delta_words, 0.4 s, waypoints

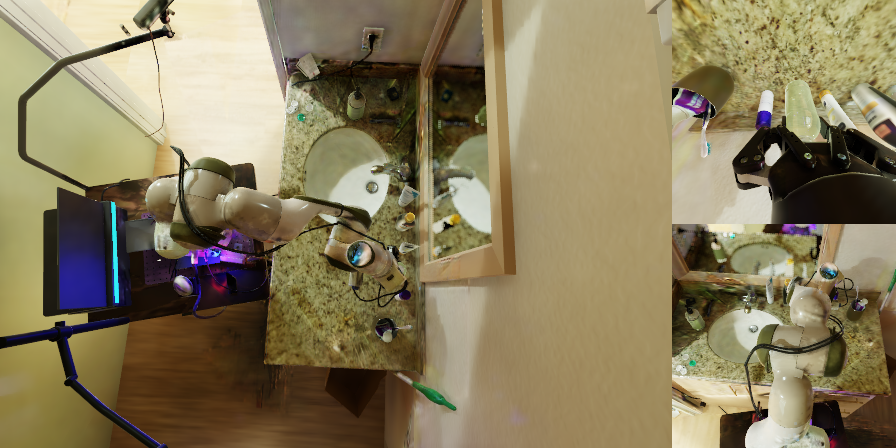R 207 1171 67, 43 90 -7, 15 0 99, 58. Camera 1311, 0 98 19, 100 0 0

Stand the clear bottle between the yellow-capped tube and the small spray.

R right 35 down 23 away 2 ccw 1 close 40
